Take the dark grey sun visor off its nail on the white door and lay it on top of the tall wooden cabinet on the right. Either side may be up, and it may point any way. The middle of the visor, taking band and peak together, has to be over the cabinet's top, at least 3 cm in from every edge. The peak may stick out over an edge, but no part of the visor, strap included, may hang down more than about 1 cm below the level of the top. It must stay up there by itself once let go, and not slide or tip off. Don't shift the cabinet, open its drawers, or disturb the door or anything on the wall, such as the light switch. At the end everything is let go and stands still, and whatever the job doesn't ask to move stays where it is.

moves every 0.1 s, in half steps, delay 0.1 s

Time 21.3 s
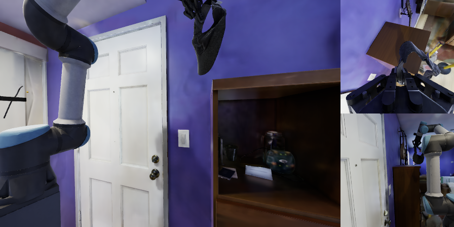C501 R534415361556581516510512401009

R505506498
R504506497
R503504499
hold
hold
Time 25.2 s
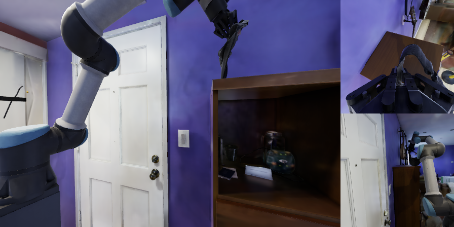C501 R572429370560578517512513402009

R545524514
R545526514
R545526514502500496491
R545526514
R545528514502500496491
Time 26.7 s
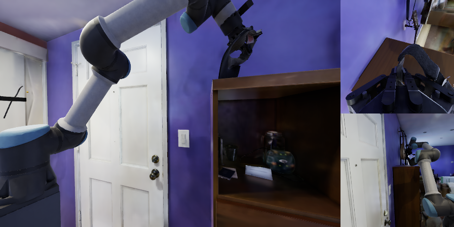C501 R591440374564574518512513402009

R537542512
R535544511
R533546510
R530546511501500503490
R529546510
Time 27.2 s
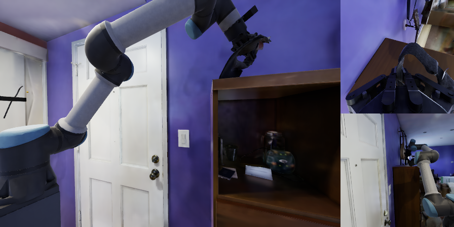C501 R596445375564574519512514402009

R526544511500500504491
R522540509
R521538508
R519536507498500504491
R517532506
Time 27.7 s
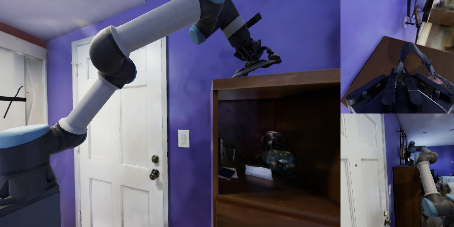C501 R599451376563575519512514402009

R515530505
R511522505
R511522505
R508520506
R508522506499500502491
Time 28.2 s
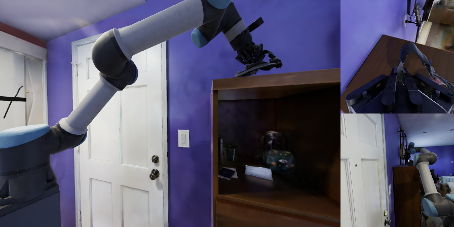C501 R601455377562576518512514402009

R509522505
R509522505
R509520505
R508518506
R506516505499500502491
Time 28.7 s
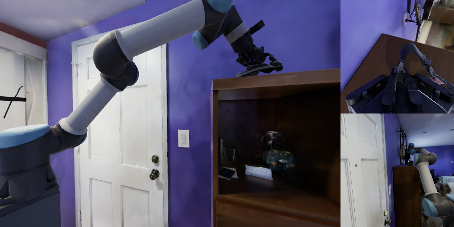C501 R602458377562576518512513402009

R506514505
R506512505
R506512505
R504512504
R504512504
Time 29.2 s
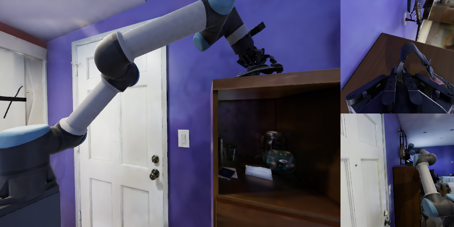C501 R603459377562577518512513402009

R504512504
R504512504501500503491
R504514504
R504514504
R504512504
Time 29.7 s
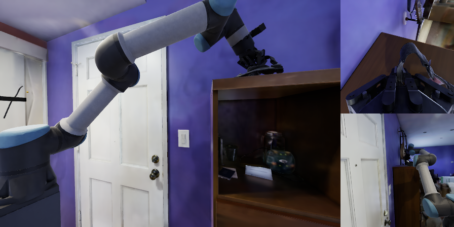C501 R603460377561577518512513402009

R504512504
R504510504
R503508504
R502506505
R502504505
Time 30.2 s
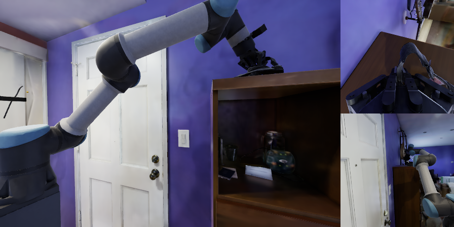C501 R604461377561577518511513402009

R502504505
R502504505
R501502503
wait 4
R500500500500500500540
R500500500500500500540
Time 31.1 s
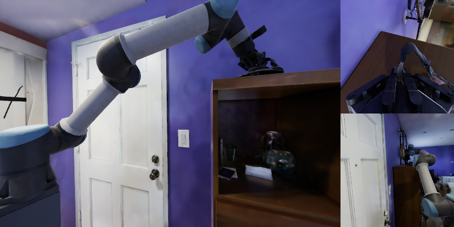C501 R604462378561578518512514402009

R500500500500500500540
R500500500500500500540
R500500500500500500529
R500500500500500500514
hold
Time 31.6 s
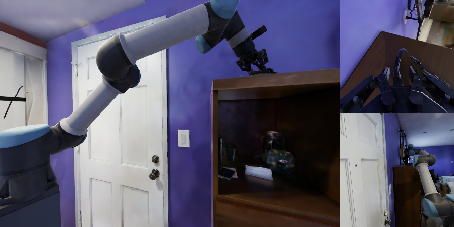C501 R604462378561578518512514402049

hold
hold
hold
hold
hold
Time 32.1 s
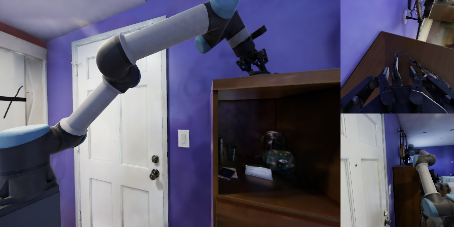C501 R604462378561578518512514402050

hold
R495490497499500502512
R488478496499500502512
R482470495499500502512
R483474494500500500512
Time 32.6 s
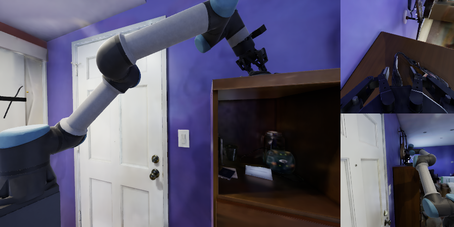C501 R604461378560578518512514402055

R481470493498500499513
R478462491498500499512
R474456489498500499512
R479462489500500500512
R477458488500500500513
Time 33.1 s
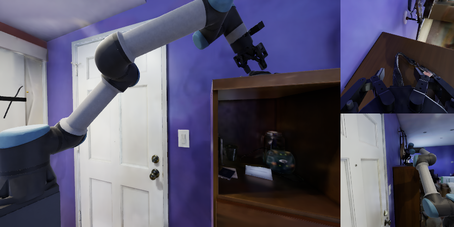C501 R601457378560578518512513402073

R477456488500500500511
R474452489498500499511
R479458489499500497511
R482466491
R488474492
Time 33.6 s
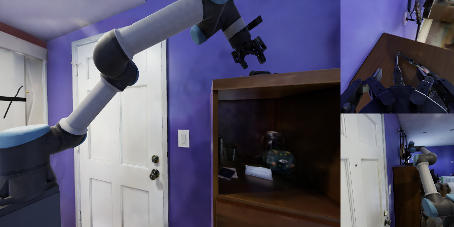C501 R599453377560578518512513402085

R490482493
R494486495
R494488495
R496490496
R497494496
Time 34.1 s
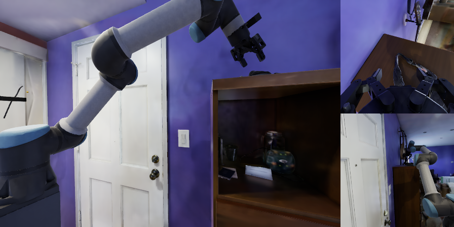C501 R598451376561578518512513402085

R499496497
hold
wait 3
R485494490498498504500
R445476463492494507500
R384454428485486512500
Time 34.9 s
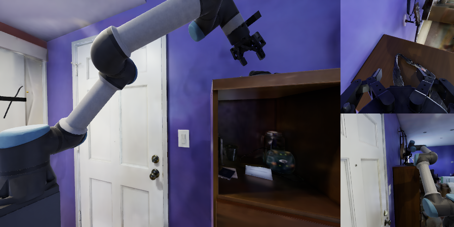C501 R597450375561578518512513402085

R322438401478478516500
R274434388475472519500
R311450413478478516500
R312462425481478515500
R347476447487482513500
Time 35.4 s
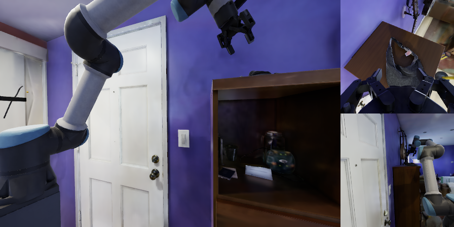C501 R576442363554583515521505402085

R390486465491488509500
R429494477495492506500
R461500489496496503500
R480502495
R490504497
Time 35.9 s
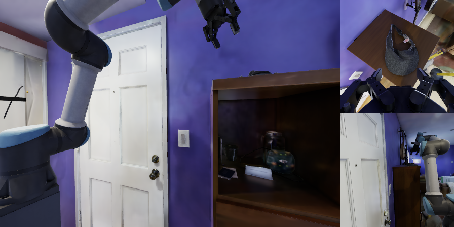C501 R558438357549586514527500404085

R496504498
hold
hold
hold
hold
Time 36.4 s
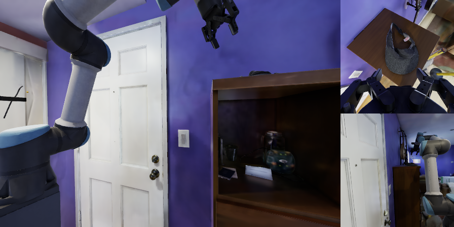C501 R557439357548587514528500404085

hold
hold
hold
hold
hold
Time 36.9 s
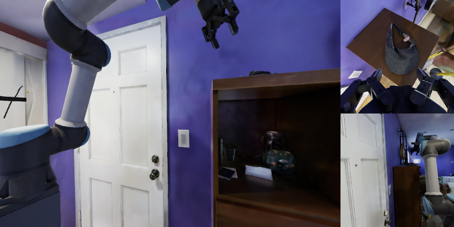C501 R557439356548586514528500404085

hold
hold
hold
hold
hold
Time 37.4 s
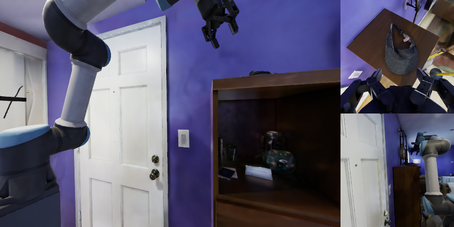C501 R557438356548586514528500404085

done
